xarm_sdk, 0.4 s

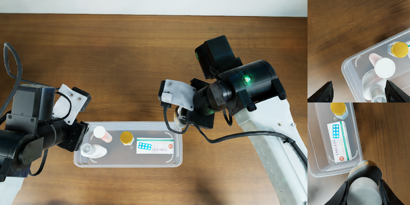R 305 -75 226, 2 36 -93, 99 -17 -4, 30. L 269 199 205, 36 -14 -92, -39 -92 -1, 56. Camera 152 -1 790, 29 1 -96, 2 -100 0
right.set_servo_cartesian([304.8, -74.6, 226.1, -177.7, -20.9, 79.5])
right.set_gripper_position(243)
left.set_servo_cartesian([269.0, 198.5, 205.4, -179.4, -22.7, -23.3])
left.set_gripper_position(449)

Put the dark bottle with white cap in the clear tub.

right.set_servo_cartesian([283.4, -27.4, 256.0, -179.8, -21.7, 79.2])
right.set_gripper_position(160)
left.set_servo_cartesian([277.7, 223.8, 215.7, -180.2, -24.0, -20.2])
